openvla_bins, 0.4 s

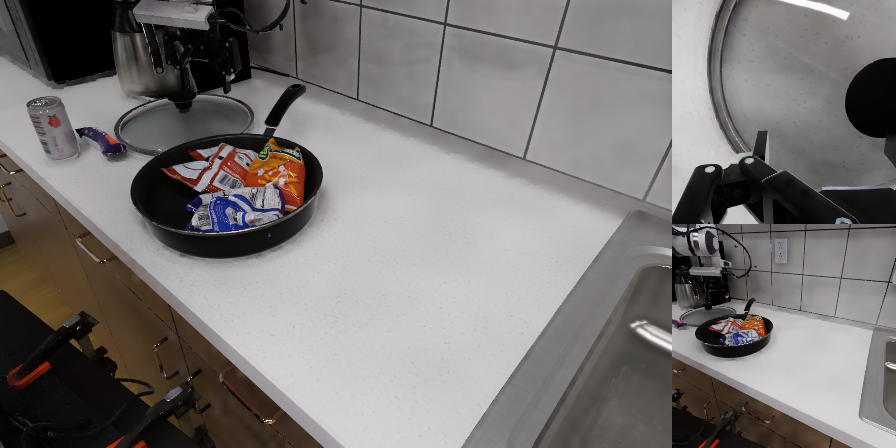R -258 -269 941, -2 80 60, -97 -17 19, 85. Camera 427, 1 -80 -60

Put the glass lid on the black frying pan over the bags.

99 126 114 128 128 128 250
